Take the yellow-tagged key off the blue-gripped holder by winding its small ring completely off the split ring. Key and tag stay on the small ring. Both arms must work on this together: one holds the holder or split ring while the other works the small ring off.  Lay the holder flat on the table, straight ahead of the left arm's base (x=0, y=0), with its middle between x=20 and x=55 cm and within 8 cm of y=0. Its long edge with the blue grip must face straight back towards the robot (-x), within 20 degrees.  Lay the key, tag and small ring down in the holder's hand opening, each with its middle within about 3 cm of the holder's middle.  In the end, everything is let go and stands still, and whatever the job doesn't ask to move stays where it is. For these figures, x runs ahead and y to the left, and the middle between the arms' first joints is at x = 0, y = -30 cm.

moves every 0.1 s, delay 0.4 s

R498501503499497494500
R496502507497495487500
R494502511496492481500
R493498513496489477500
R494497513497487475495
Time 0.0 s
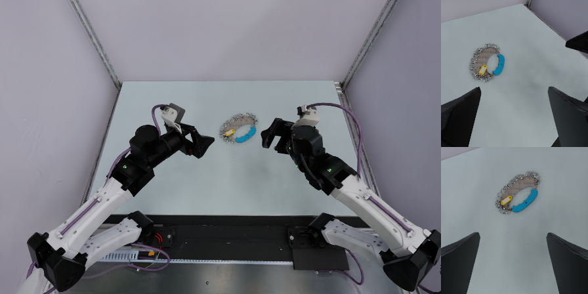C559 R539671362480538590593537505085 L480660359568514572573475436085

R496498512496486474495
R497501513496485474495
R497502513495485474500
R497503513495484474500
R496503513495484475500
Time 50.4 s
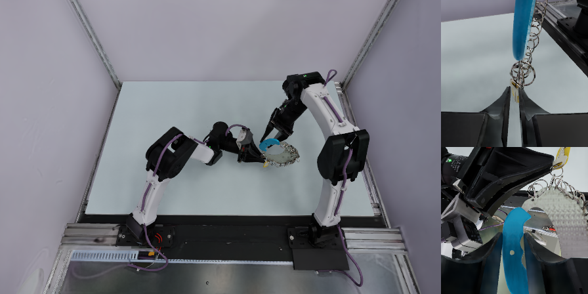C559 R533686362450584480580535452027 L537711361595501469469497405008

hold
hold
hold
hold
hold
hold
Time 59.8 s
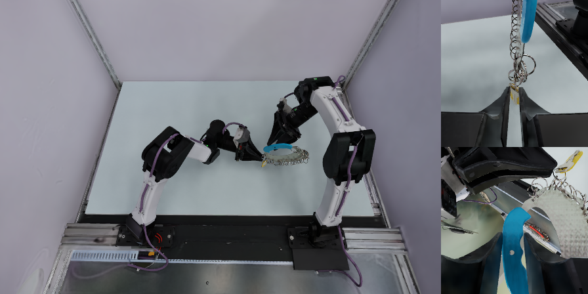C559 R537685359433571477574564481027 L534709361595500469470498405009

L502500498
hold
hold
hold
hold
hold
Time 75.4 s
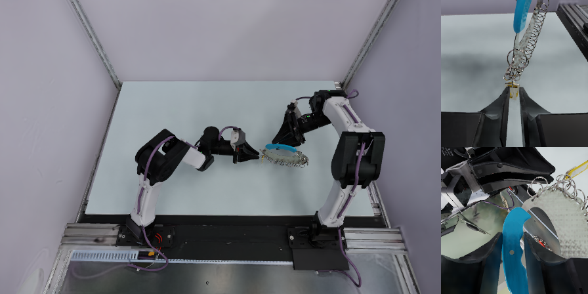C559 R541687362415551491552583482027 L531710364600501493493498400008

L503495504
L503495504
L502497502
hold
hold
hold
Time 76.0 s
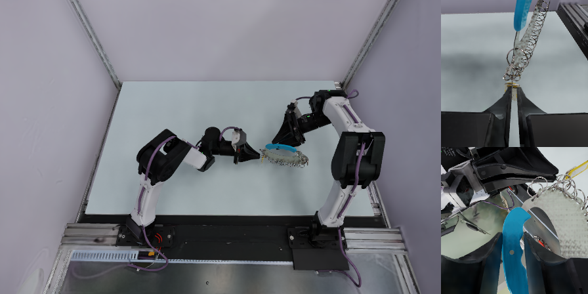C559 R541687362415551491552583482027 L532710365600501493493498400005

hold
L501502500
L502502500
L503501500
L504501499
L504500500
L504500500
L502500501
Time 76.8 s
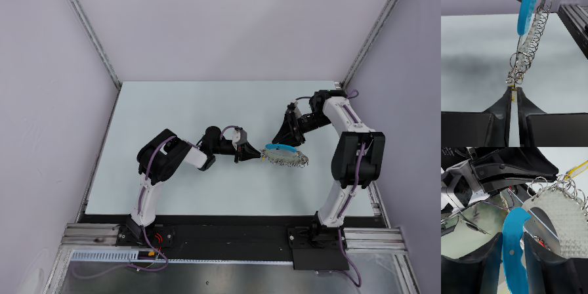C559 R541687362415551491552583482027 L532710365600501493493498400005

hold
hold
hold
L500498500
L500497500
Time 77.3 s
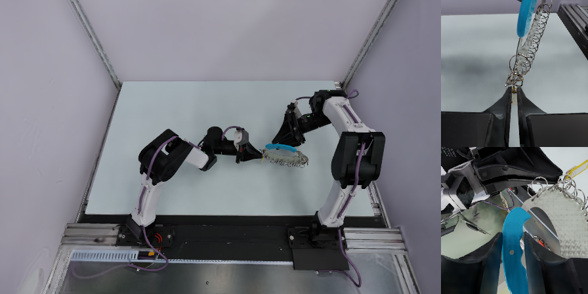C559 R541687362415551491552583482027 L534710365600501493493497400005

L500497500
L500497500
L500497500
L500496500
L500496500
L500497500
L500496500
L500496500
L500497500
L500497500
L500497500
L500497500
L500497500
L500496500
L500494500
L500494500
L500495500
L500496500
L500497500
L500498500
L500498500
hold
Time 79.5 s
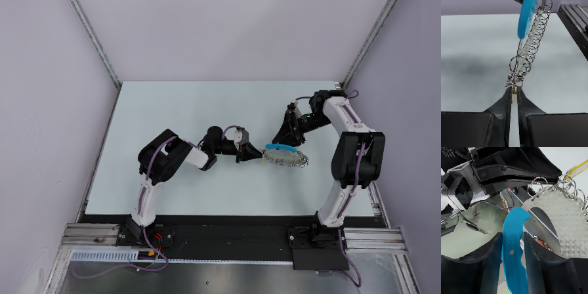C559 R541687362415551491552583482027 L534710365600501493493497400005

hold
hold
L500501500
L500502500499500501500
L500502500
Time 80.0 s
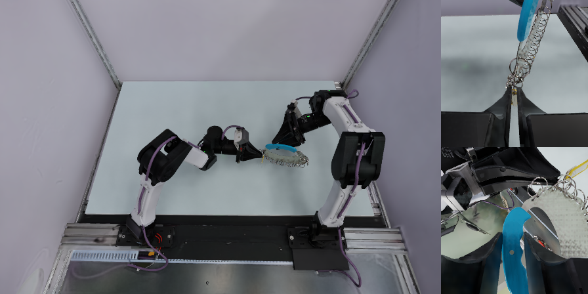C559 R541687362415551491552583482027 L534709365600501493493497400005

L500502500
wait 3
R500499500
R499499500500501501490 L500499500
hold
hold
R499498501
R499499502
R499499502
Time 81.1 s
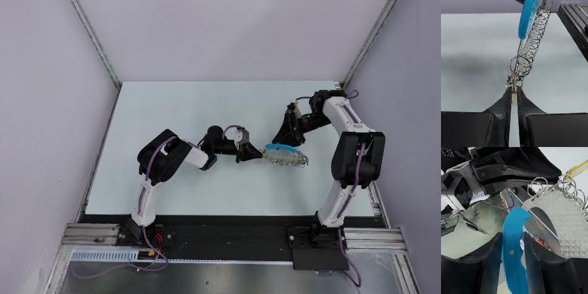C559 R541687362415551491552583481027 L534710365600502493493496400005

R499499502
hold
hold
hold
hold
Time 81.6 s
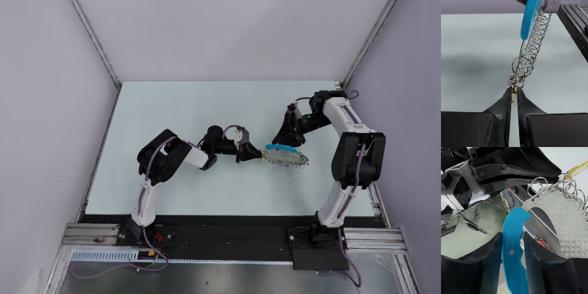C559 R541687362415551492552583481027 L534710365600502493493496400005

hold
hold
hold
hold
hold
hold
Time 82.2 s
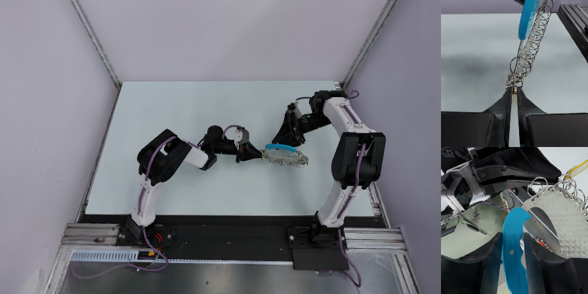C559 R541687362415551492552583481027 L534710365600502493493496400005

hold
hold
L500500500501500500495
L500500500501500500495
hold
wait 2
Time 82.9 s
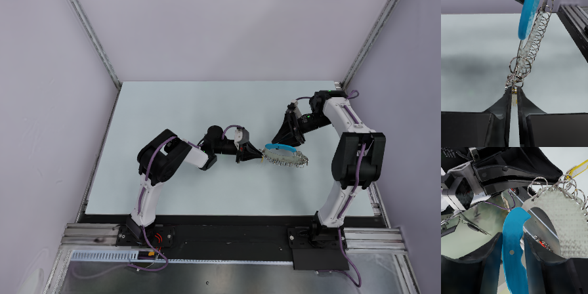C559 R541687362414551492551584481027 L534709365600502493493496400004

hold
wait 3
R499500498501497496490 L501499498508499500499
R498500496502495493490 L501499496516499500499
R497499495503493490490 L501499495522499500499
R496498494504491486490 L500502493525499500499
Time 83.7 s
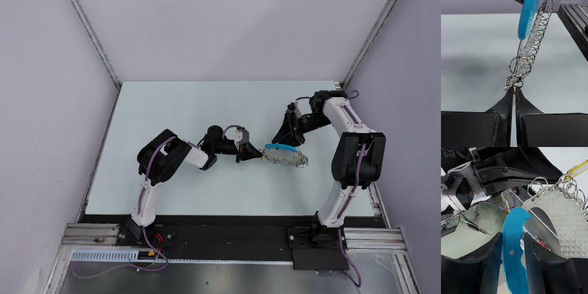C559 R541687362414551492551584481027 L534709365600502493493497400002

R496499493504490484490 L499504493527499501499
R497500492504490483490 L499505491528499501499
R499502492504491483490 L500504491529500501499
R501502491505492483490 L499504491529500501499
R501502492505492483490 L499504493529499501499
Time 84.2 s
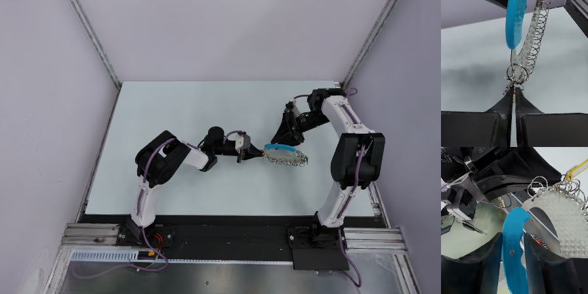C559 R540686362417555490556582485027 L535708365600503495494517402002

R501502493506492483490 L498505493529499501499
R501501493506492483490 L498506493529499501499
R502502494506493483490 L498506494529500501499
R503502494506494484490 L498505495526500501499
R504501496506495486490 L498504495523500501499
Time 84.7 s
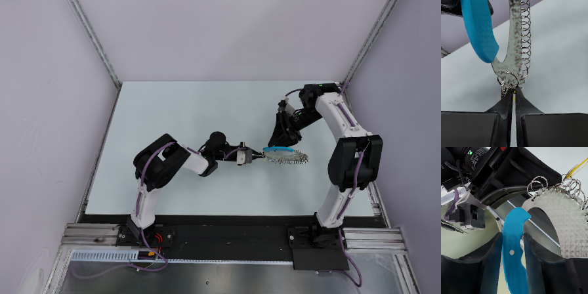C559 R537685359427566485568574496027 L536707362600505495493549413002

R505501498505497488490 L497503497516499500499
R505501501503498491490 L496504497510499500499
R505501502502499492490 L496505498505499500499
R505501502502499493490 L496505498
R504502502502499494490 L496504498
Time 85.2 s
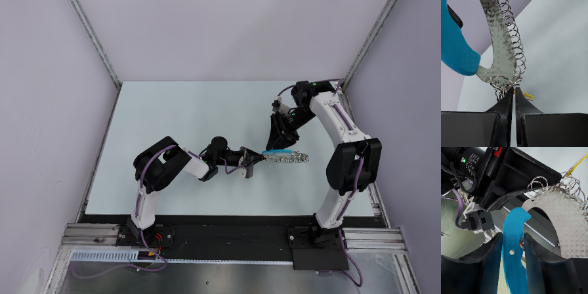C559 R536685356436575483576565505027 L536707360600507496492573432002

R503502501501499495490 L496504497
R503502501500500496490 L497504497
R502502501 L498503498
R501502501
R500502500
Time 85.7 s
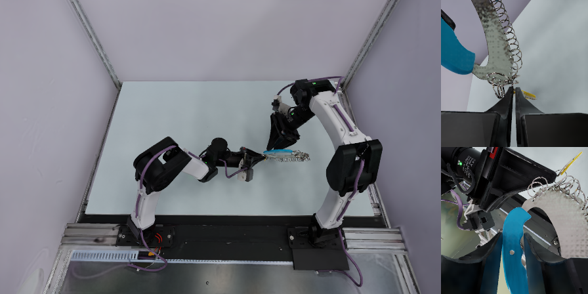C559 R537685356440579485579561508027 L536708360600507497492577437002

L500502500
L500503500
L500503500
L500503500
L500503500
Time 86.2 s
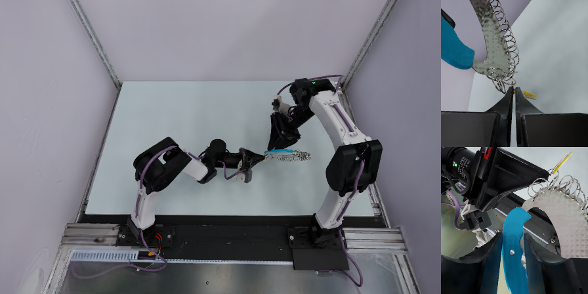C559 R537685356443581485581559508027 L535708359600507497493578438002

L500503500
L500503500
L500503500
L500503500
R498502498501498498490 L500504499507501501499
R496502496503496495490 L501504497515501502499
R495503493505494492490 L501505496522502502499
R497503493507494490490 L501506495526502503499
R499502494509494489490 L501506496528502502499
R502500495510495489490 L500507497529501502499
R502499495512495490490 L500508497529501502499
R503498496513496490490 L500508497529502502499
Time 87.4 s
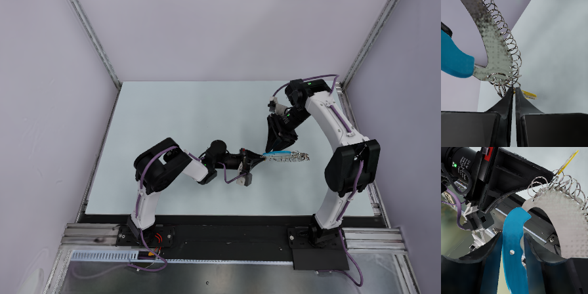C559 R535686354446583483582556512027 L536708358600507496492585448002

R504498498511498493490 L500506499522502502499
R504499499511498493490 L500504500522502501499
R504501499511498493490 L501504499523502501499
R503501500510498493490 L500506498519501501499
R503500500510498495490 L500507498517501501499
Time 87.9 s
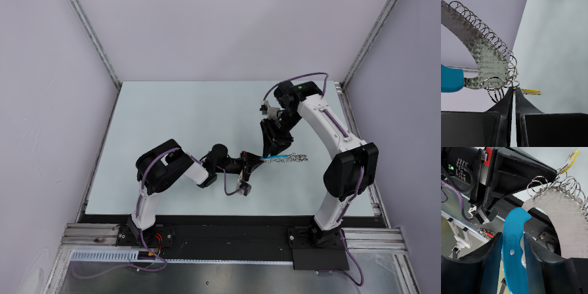C559 R533687350457589484586545522027 L536709357599510496489597477002

R503499502509499496490 L500506498515501501499
R504499503508500497490 L500505500511501501499
R504499504507500498490 L500504500507500500499
R504499504506500498490 L500504500504500500499
R504499504506500499490 L500505500
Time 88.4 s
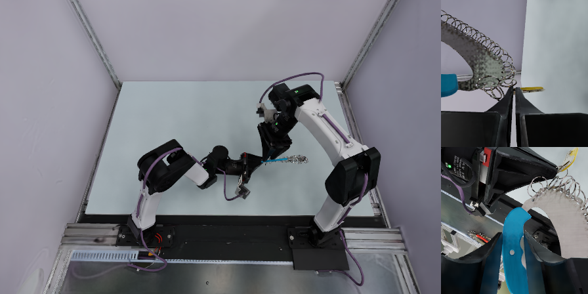C559 R533687348464592488588538528027 L536709356599512497488599499002

R503498504506500499490 L500505499
R503498504505500499490 L500504499
R501498503504500500490 L500504499
L499504500
L499504500
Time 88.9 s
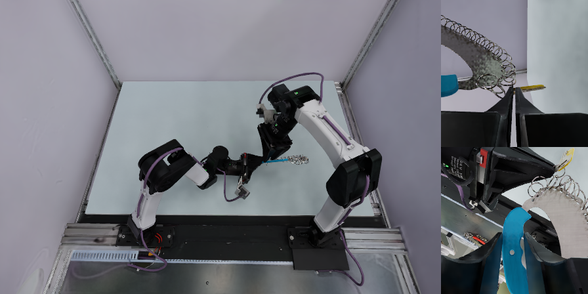C559 R533687348466594490589535530027 L536709357599512498488599506002

L499503500
L499503500
L500502500
L500502500
L500502500
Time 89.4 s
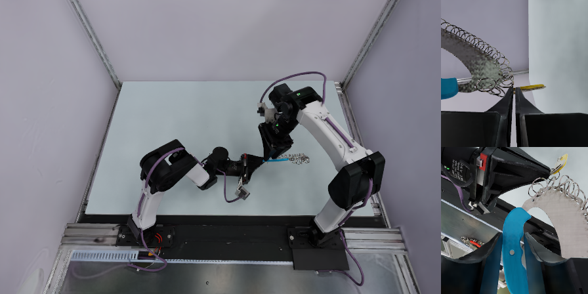C559 R534687348466594494589534531027 L536710356599512497489599508002

L500502500
L500502500
L500502500
L500502500
L500502500
R498499500 L500502500
R497499500 L500502500
R497497501 L500502500
R498495501 L500502500
R499495501 L500502501
R499495502
R498495503 L500502500
R498495502 L500502501
R498495502 L500502500
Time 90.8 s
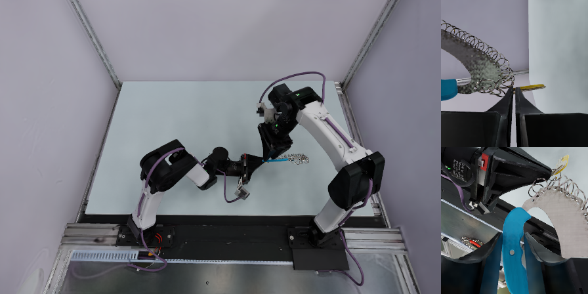C559 R534687348466594494589534532027 L536710356599512497489599508002

R498496502 L500502500
R499497502 L500503500
R499498501 L499505500
L499506500498500503499
L499506500498500503499
L499505500498500502499
L499505500
L499504500
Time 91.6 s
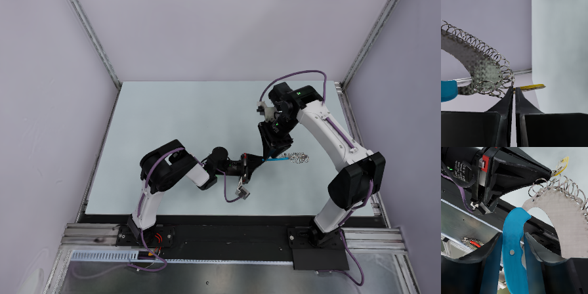C559 R533685349466594495589534532027 L536708356599510498490599510002

L499504500
L499504501
R497500500 L499504500
R496501501 L500504500
R495501501 L500503499
R493501501 L500503500
R494500501 L500502500
R495500501
R496499501
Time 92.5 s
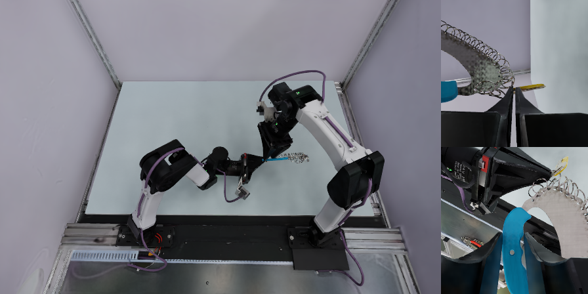C559 R533686349467594494589533531027 L536709356599511498489599509002

R496499501
R496499501
R496499501
R497499500
R497499500
R498499501
R498499501
R498499500
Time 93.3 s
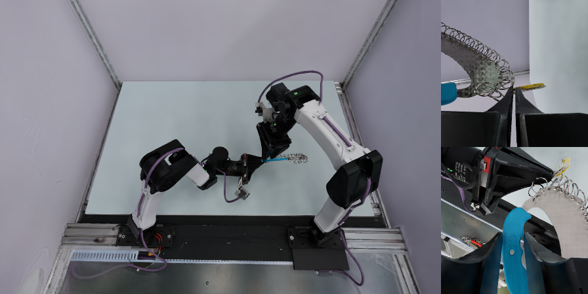C559 R532686349467594493589533531027 L536709356599511497489599508002

R498499500
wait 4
R501499500
R503499500
R505499500
R507500500
R509500500
R510500500
R511500500
R512501500
R513501500
R514503500
R515503499
R516505499
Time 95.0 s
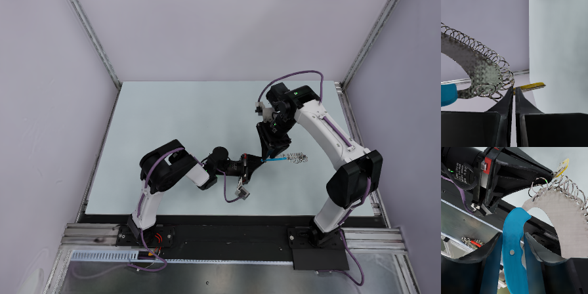C559 R533686349467594494589533531027 L536709356599511497489599508002

R515505499
R515505498
R513504498
R513504498
R513504498
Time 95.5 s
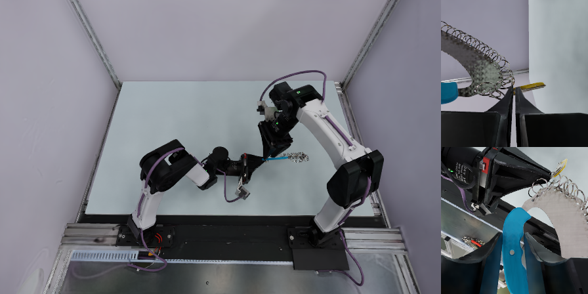C559 R534686350465593493588535531027 L536709356599512498488599508002

R513504498
R512503498
R509501498 L500497500
R507500499 L500497500
R506500499500501497490 L500498500
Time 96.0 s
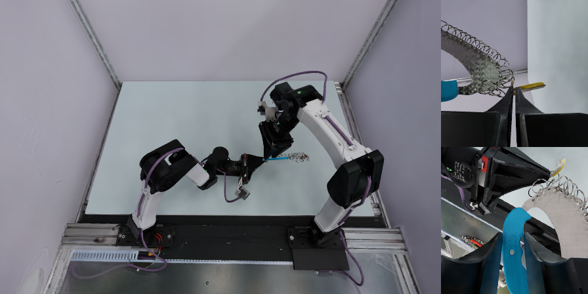C559 R534687350465593493588536531027 L536710356599512498488599507002

R505501500500501497490
R505501500500501497490
R504501500500501497490
R504501500
R503501500
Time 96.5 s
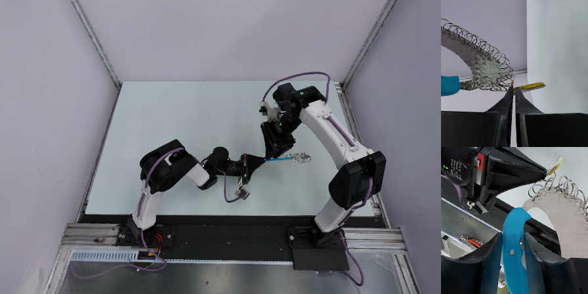C559 R536687350464593494588536532027 L536710356599512498488599507002

R503500500
R503500500
R502500500
hold
hold
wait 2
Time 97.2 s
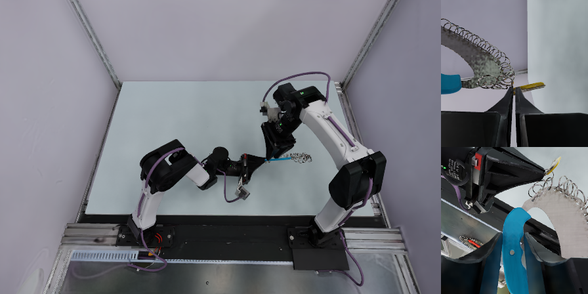C559 R536687350465593494588535532027 L536710356599512498488599507002

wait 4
R501501500500497499490 L500500500500501501499
R503502501501494499490
R504503501501491498490 L499500500501502501499
R505504502502489498490
R505505503502487497490 L500500499501503502499
R505507504502486497490 L499501500501503502499
R505507505502488497490 L499501500500502502499
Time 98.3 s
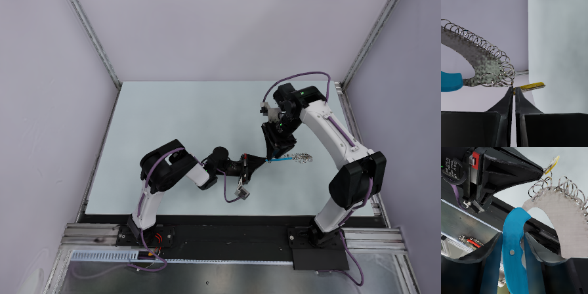C559 R537687349466594493588534533027 L537710356599512497489599508002

R503508505502489497490 L497502500
R502509506501492497490 L496503500
R501509507501494497490 L496503500
R500508507501495497490 L496503500
R500508507501496497490 L497503500
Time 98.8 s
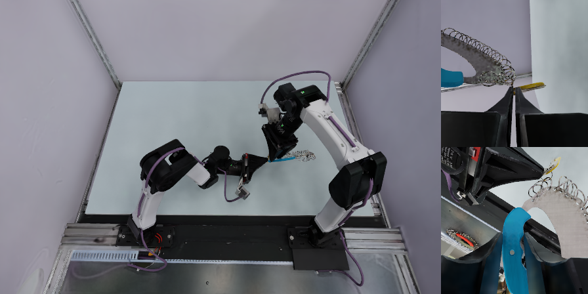C559 R539687348468594491584533542027 L538709356599512494489599511002

R500508507501496497490 L498503500
R501507506501497497490 L498503500
R501505505501498498490
R501503504
R501501504 L500497499
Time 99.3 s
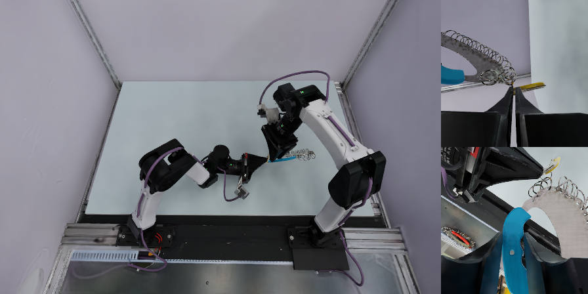C559 R539687348468594491583532546027 L537709356599513494488599511002

R501501504 L500497499
R501501504 L500497499
R501501503 L500497499
R502501503 L500497499
R502501502 L500498499
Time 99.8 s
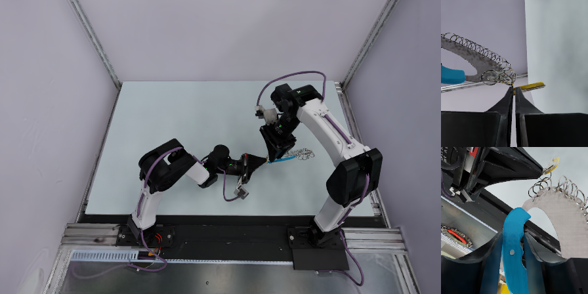C559 R538689349470595489582532548027 L537710356599514494486599509002

R502500502 L500498500
R502500501 L501498500
R502500501
R501500501
hold
hold
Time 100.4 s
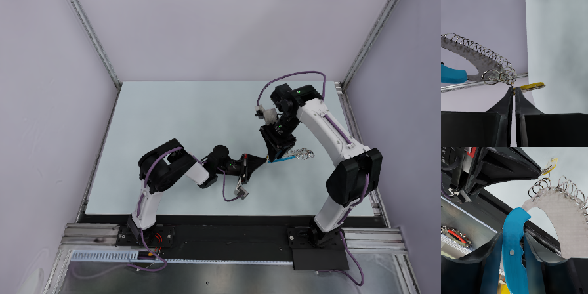C559 R539689349470595489582531548027 L536710356599514494487599510002

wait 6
R501500501500498499490 L500499500501503500499
R501500502501495498490 L500499500501506500499
R501500502501493497490 L500499500501508499499
R501501502500490496490 L499500499501510499499
R501503500499489495490 L500502495501512499499
R502504499498489495490 L501504493502513499499
R504505498499489495490 L501505492502514499499
R504504498499489495490 L501505492502515499499
R504503498499490495490 L501505491502514499499
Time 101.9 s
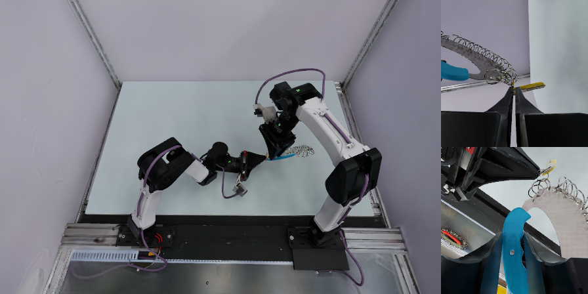C559 R538688351472595491580529552027 L536709358599513492488599510002

R503503499499491495490 L501504490502513499499
R503503498499493496490 L501505489502511499499
R503504498498495497490 L502504489502510499499
R503503498499497498490 L502504489502509499499
R503503499499497498490 L502504490501508499499
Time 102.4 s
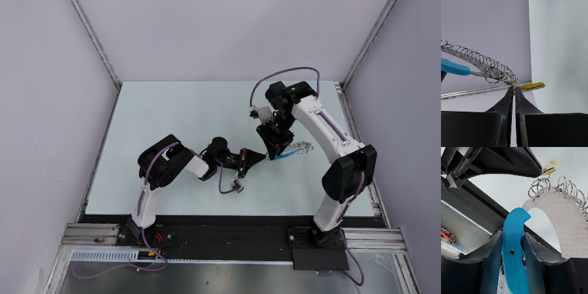C559 R539688351476597489576525560027 L536709359598512483490599511002

R502503500499498498490 L501504490501507500499
R502503500 L500504491500505500499
R501503501 L500503492500504500499
R501502502 L500502494500503500499
R501501502 L500501494500503500499
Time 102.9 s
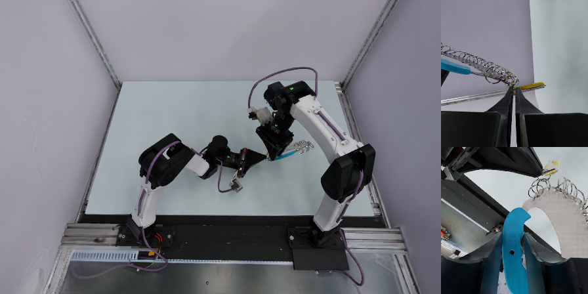C559 R539688350478597487574525563027 L536709358597512479491599513002

R501501502 L499501495
L499501494
L500501494
R497499498 L500500498
R497499498
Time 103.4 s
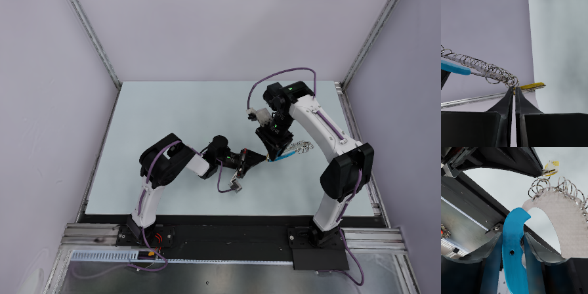C559 R539689350479597486573525564027 L536709358597512478491599514002

R497499498 L499500502
R497499498
R497499498
R497499498
R497499498
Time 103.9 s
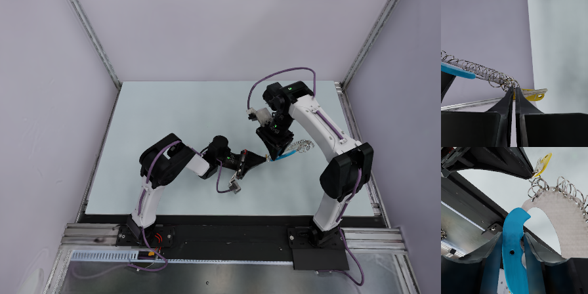C559 R540689351481597488573522564027 L536710356596512474491599514002

R497499498
R497499498
R498499498
R498499498
R498499498
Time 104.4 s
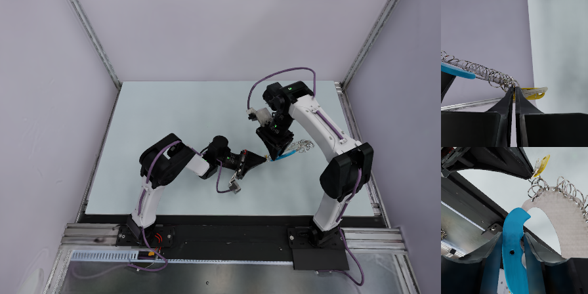C559 R540689351481597488573522564027 L536710356596512474491599514002

R498499498
R499499499
R499499499
L501499502
hold
R500500498500494499490 L501500501500501499499
R500500497501489497490 L501500501500503499499
R501501496503484495490 L502500500500504499499
R502502496504480493490 L503500498500506498499
R504502497505478491490 L503499498501508498499
R506502497506477491490 L504498497501509497499
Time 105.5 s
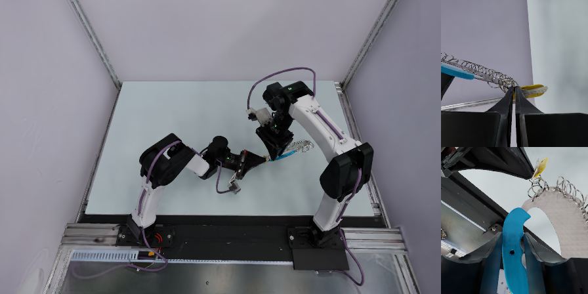C559 R540689351481597487573523565027 L536710356596512474491599513002

R507502496506477492490 L504498496501510497499
R507503496506477492490 L505498495501510497499
R508503494506477493490 L504499494501510497499
R508502493507477493490 L504497494502510497499
R507500494509477495490 L504495495503510497499
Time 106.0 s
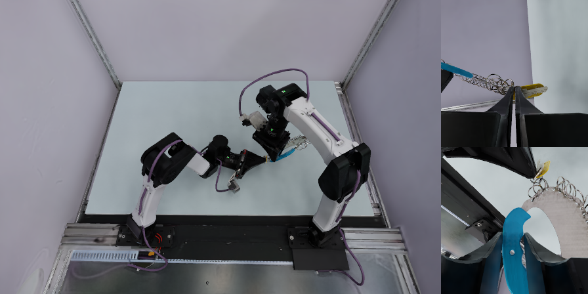C559 R540690350489599489560515579027 L536711356595511471492599512002

R506499497510478495490 L505494496503510496499
R505500499509480496490 L505495496503509496499
R504501501509482497490 L504496496503509497499
R502501502507487499490 L503497496503507497499
R501500502506491499490 L503495497503506497499
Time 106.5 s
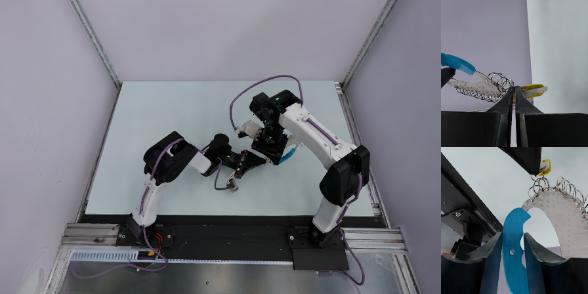C559 R542691348499600492540508591027 L536712355593510464493599511002

R500498502505494500490 L503494497504505497499
R500499502504495499490 L503495497503504497499
R500499502504495500490 L503495497503504497499
R499499501504496500490 L502496498502503498499
R499499501504496500490 L502496498502502498499
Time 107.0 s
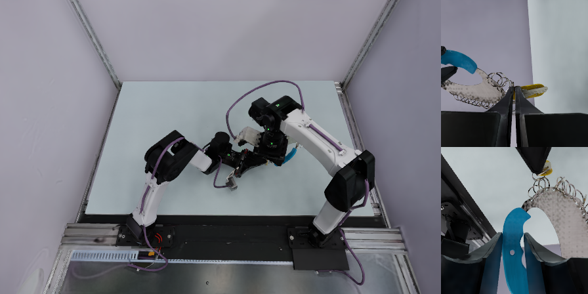C559 R543692347502600497527503596027 L536712355591509460495599511002

R498499502503498501490 L501496499
R498500503 L501497499
R497501504 L500498499
R498501504 L500498499
R498501503
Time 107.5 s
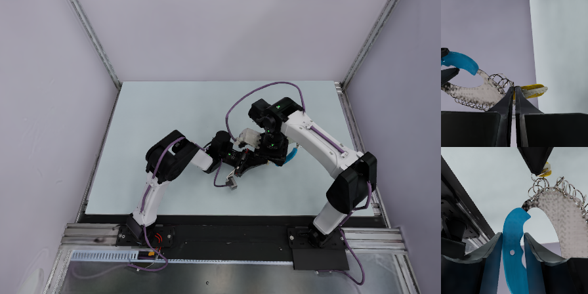C559 R544691347503600499524500597027 L537711355590508458497599513002

R498501503
R498501502
R498501502
R498501502
R498501501
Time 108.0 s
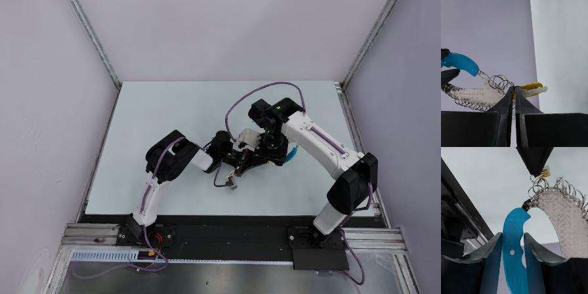C559 R543691347503600500523499597027 L537711355590508457497599514002

R498501501
R499501501500494499490 L501500499
R501501501500488498490
R502500501500483496490 L502500498501501500499
R503500501500479495490 L502501497
R503500500500477495490 L502501497
R503500500500477495490 L503501496
R503500499500476495490 L503501496
R503499499500476496490 L504500495
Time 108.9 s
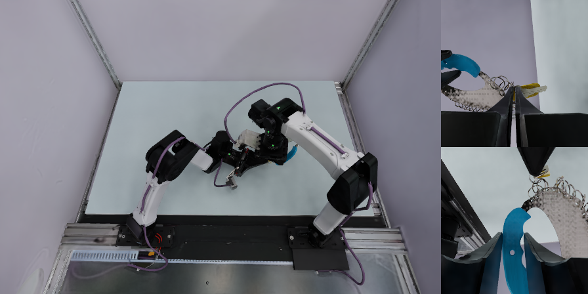C559 R544691348504600501516499599027 L537711355590508458498599514002

R503499498500476496490 L504500495502502499499
R502499497500477496490 L505501494502502499499
R501499497500482497490 L505501494502502499499
R501499496499486497490 L505501494502502499499
R500499496499491499490 L504501495502502499499
